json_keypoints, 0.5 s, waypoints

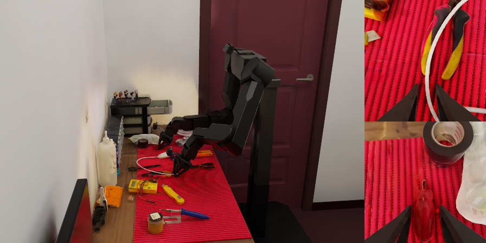R 453 -107 22, 57 -2 -82, -5 -100 -1, 39. L 390 230 20, 52 10 -85, 18 -98 -1, 25. Camera 514 1786 862, -9 -93 -34, -99 10 0
{"right": {"points": [383.9, -104.0, 120.5, 454.1, -77.2, 22.3, 451.0, -136.5, 21.8]}, "left": {"points": [327.7, 217.5, 121.9, 393.9, 207.8, 19.8, 385.8, 251.9, 20.2]}}

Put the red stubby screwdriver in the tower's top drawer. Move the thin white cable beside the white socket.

{"right": {"points": [383.8, -103.5, 120.2, 453.2, -96.3, 22.0, 452.2, -116.3, 21.8]}, "left": {"points": [327.6, 216.9, 121.8, 391.7, 218.7, 19.8, 388.2, 238.4, 20.0]}}
